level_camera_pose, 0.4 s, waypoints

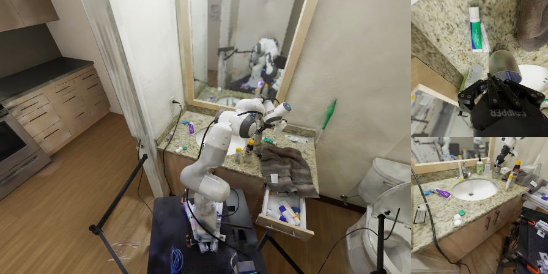R 431 925 1088, -23 90 37, -69 12 -72, 6. Camera 1028, 0 67 74, 100 0 0
R608731522477590537431512428006

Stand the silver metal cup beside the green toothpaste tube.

R608731522477590537431512428046
